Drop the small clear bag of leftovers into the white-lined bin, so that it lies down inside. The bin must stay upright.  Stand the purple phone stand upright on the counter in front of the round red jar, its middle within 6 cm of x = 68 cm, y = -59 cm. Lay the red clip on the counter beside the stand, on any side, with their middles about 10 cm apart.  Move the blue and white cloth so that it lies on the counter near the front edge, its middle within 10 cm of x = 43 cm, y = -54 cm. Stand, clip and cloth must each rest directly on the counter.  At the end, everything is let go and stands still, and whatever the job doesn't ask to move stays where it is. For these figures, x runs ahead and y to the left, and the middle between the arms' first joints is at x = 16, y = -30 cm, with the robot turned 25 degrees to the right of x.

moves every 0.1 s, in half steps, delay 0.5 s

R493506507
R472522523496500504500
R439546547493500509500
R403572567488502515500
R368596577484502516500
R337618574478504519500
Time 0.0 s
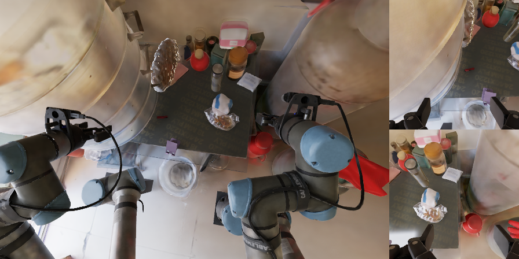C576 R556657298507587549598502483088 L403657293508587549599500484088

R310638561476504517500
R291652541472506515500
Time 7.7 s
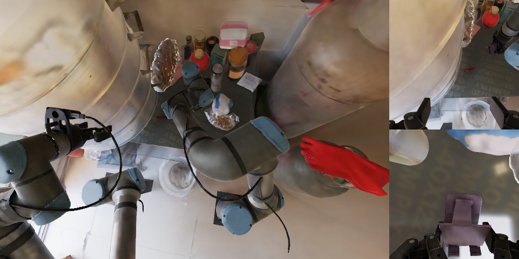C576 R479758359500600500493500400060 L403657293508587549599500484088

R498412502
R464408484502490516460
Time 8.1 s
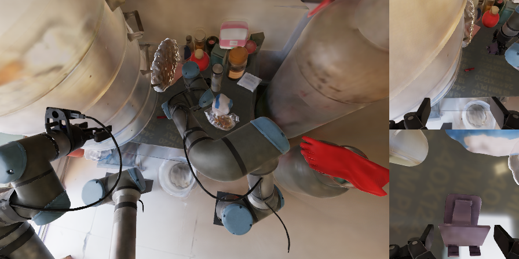C576 R480757359500600500493500400088 L403657293508587549599500484088

R474478485499494510466
R500502498500500498482
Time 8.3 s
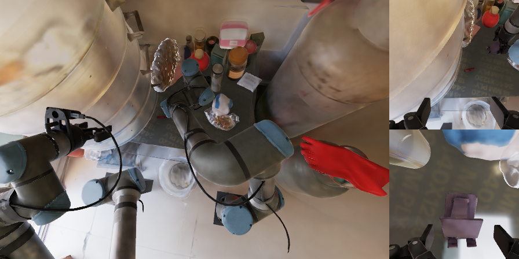C576 R480751358500600499493499400088 L403657293508587549599500484088

R500502500500500498489
hold
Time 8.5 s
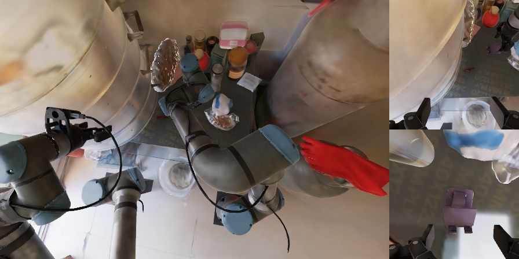C576 R477742357495600500496500400079 L403657293508587549599500484088

hold
hold
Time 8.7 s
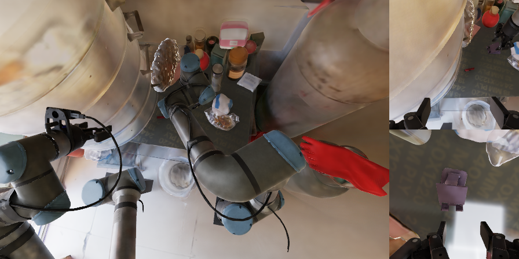C576 R471737354487599500500500400050 L403657293508587549599500484088

R475510493500498502500
R416538467501496506500
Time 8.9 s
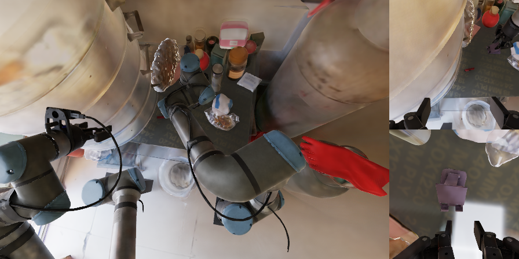C576 R471737354487599499500499400036 L403657293508587549599500484088

R343572429501494510500
R307594393499492512500
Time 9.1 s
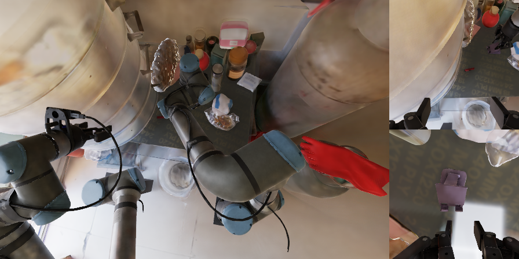C576 R471737354488599499501499400036 L403657293508587549599500484088

R320586383499492510500
R377562407499492508500
R442530452
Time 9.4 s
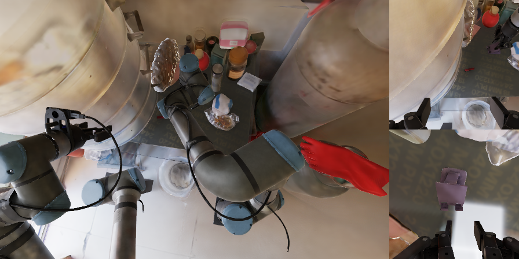C576 R468738353487599500501500400036 L403657293508587549599500484088

R488510485
hold
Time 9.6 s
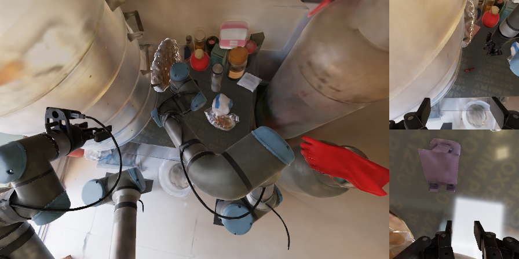C576 R453745347484599500503500400036 L403657293508587549599500484088

hold
hold
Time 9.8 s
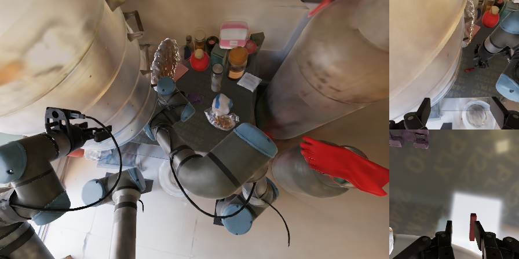C576 R437752336480598499506500400036 L403657293508587549599500484088

hold
hold
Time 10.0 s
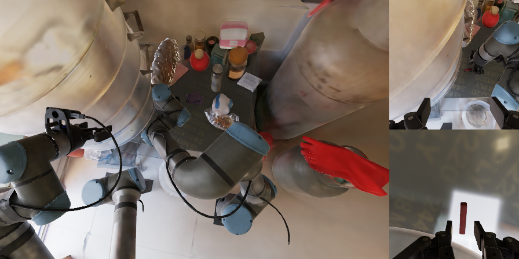C576 R433755333479598499507500400036 L403657293508587549599500484088

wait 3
R494510499
R490518497500502498500
R490526497
R494526499
R494524501
R494524499
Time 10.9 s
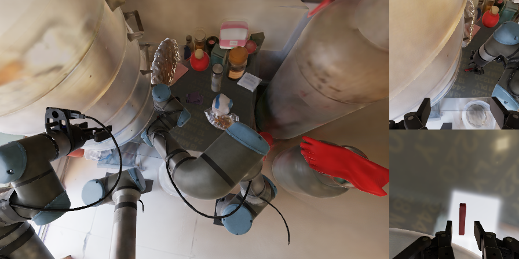C576 R433755332479598498507500400036 L403657293508587549599500484088

R496516498500500500464
R498508498500500500464
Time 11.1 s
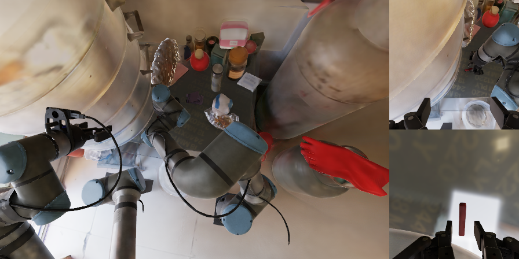C576 R432757332480598499507500400036 L403657293508587549599500484088

R500502500500500500465
R500502500500500500481
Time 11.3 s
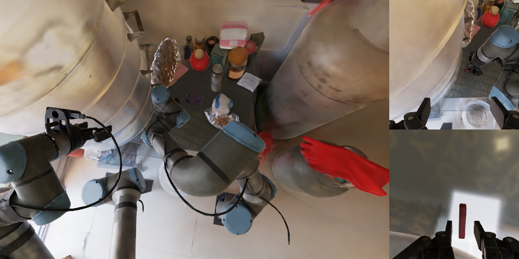C576 R432758332480598499506500400036 L403657293508587549599500484088

R500502500500500500490
R500502500500500500490
